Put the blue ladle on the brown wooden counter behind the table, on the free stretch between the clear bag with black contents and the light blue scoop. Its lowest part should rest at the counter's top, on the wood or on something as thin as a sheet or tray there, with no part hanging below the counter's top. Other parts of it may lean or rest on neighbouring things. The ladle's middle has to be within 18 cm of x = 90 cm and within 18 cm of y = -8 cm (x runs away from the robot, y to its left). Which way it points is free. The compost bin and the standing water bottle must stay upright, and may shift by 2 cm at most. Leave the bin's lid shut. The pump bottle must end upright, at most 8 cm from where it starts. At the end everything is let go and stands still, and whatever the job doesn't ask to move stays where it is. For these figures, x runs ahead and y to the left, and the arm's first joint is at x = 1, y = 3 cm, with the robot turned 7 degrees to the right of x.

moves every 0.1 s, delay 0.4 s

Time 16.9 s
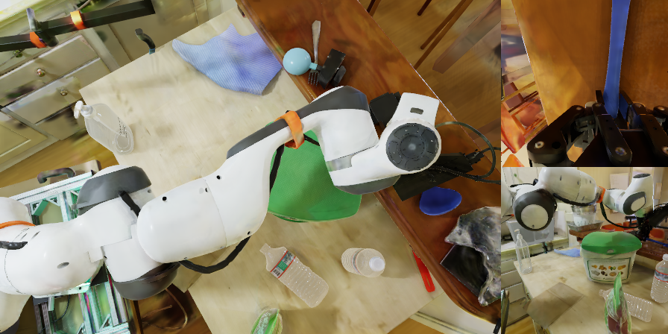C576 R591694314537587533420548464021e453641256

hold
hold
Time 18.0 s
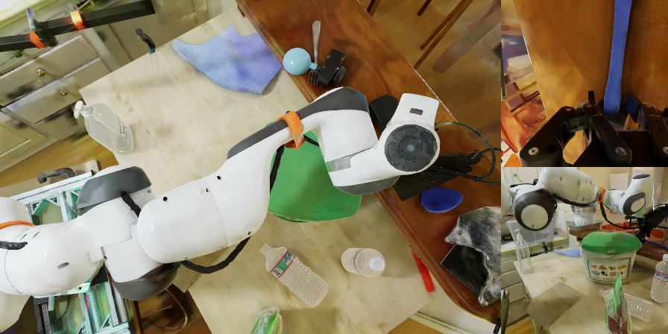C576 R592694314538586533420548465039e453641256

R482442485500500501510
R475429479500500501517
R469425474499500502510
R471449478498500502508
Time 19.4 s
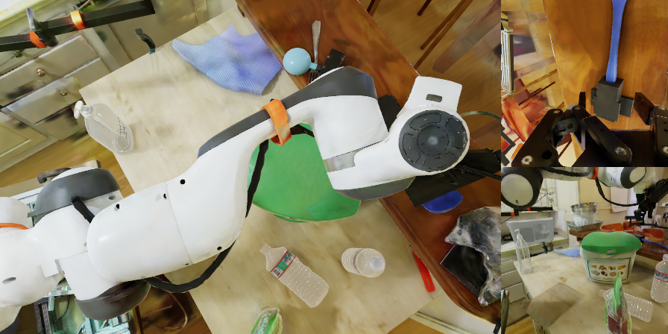C576 R584668307537587533420548464060e446626251

R502501502
R502501501
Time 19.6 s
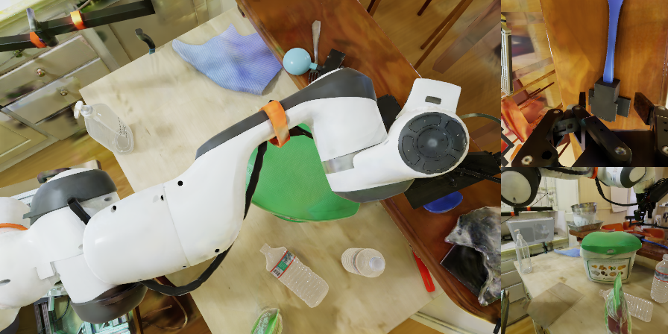C576 R584668306537587532420547464060e445625251

R502500500
R502499500
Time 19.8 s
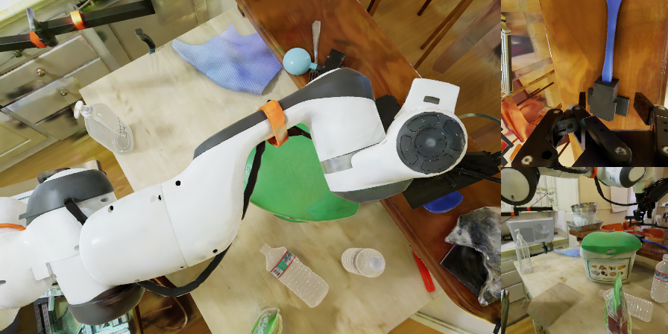C576 R583667306537587532420547464060e445624250

hold
hold
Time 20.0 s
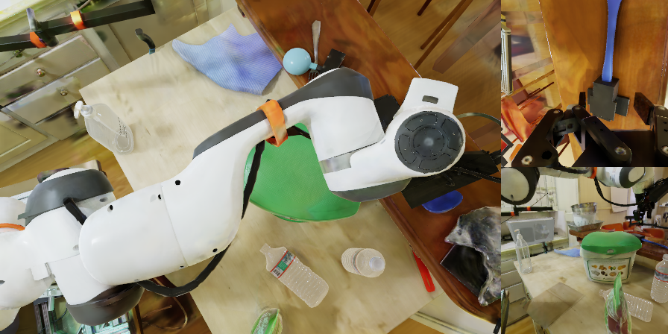C576 R583668307537587532420548464060e444624250

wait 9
R501502501
R501502501
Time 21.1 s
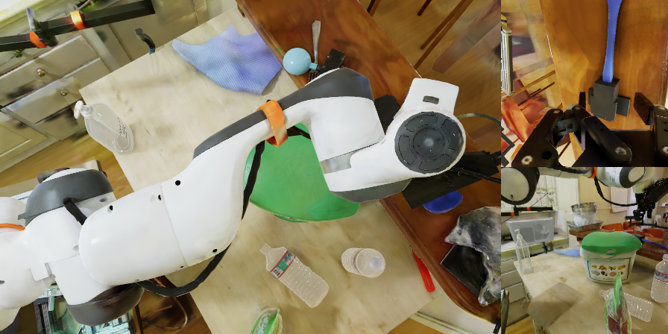C576 R583667306537587532420548465060e444624250

R501502501
R501502501
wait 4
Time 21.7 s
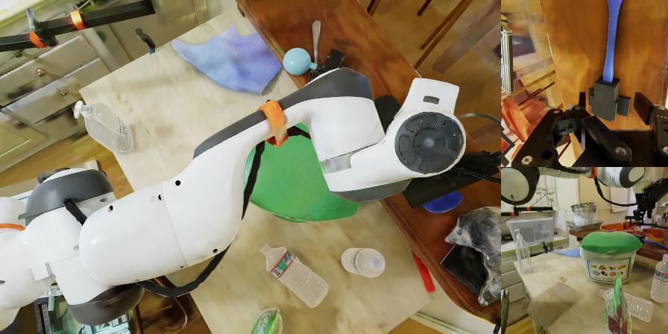C576 R583667307537587532420548465060e444624250

hold
hold
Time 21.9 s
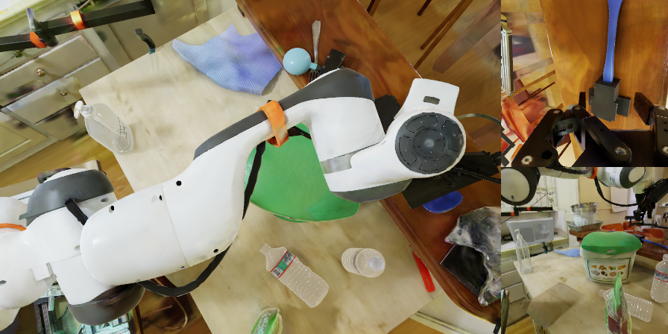C576 R583668307537587533420548465060e445624250

hold
hold
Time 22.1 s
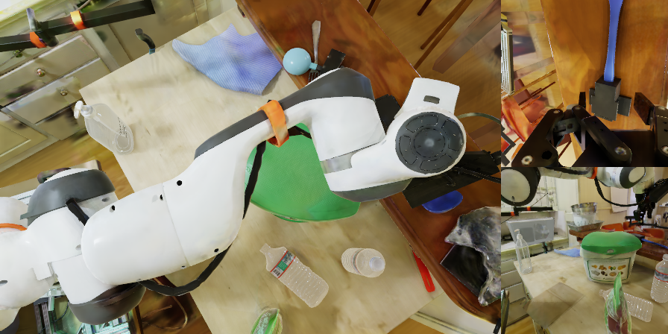C576 R584668307538587533420548465060e445624250

done
